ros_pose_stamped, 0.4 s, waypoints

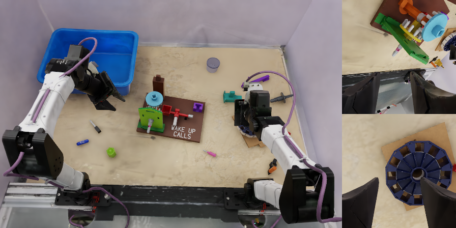R 301 -303 94, 66 -7 -75, 1 -99 11, 60. L 289 189 206, 22 -45 -87, 49 -72 50, 44. Camera -158 -1 963, 47 0 -88, 2 -100 2
right_pose: {position: {x: 0.3006, y: -0.3030, z: 0.0938}, orientation: {x: 0.934, y: 0.024, z: 0.353, w: 0.048}}
right_gripper: {position: 0.0597}
left_pose: {position: {x: 0.2886, y: 0.1888, z: 0.2058}, orientation: {x: 0.926, y: 0.273, z: 0.042, w: 0.255}}
left_gripper: {position: 0.0437}

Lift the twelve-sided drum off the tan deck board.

right_pose: {position: {x: 0.3018, y: -0.3075, z: 0.0597}, orientation: {x: 0.932, y: 0.028, z: 0.359, w: 0.041}}
right_gripper: {position: 0.0599}
left_pose: {position: {x: 0.2886, y: 0.1890, z: 0.2058}, orientation: {x: 0.926, y: 0.274, z: 0.042, w: 0.255}}
left_gripper: {position: 0.0440}
